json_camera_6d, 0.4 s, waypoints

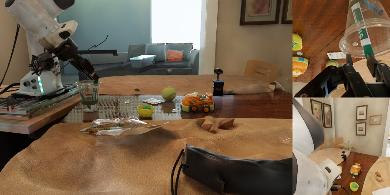R -196 -77 863, 55 61 57, -59 -20 79, 31. Camera 273, -1 -97 -25
{"arm": {"position": [-0.196, -0.077, 0.863], "rotation": [-0.594, 0.764, -0.252, -0.587, -0.197, 0.786], "gripper": 0.031}}

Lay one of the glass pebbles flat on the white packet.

{"arm": {"position": [-0.199, -0.088, 0.857], "rotation": [-0.594, 0.764, -0.254, -0.589, -0.198, 0.784], "gripper": 0.031}}
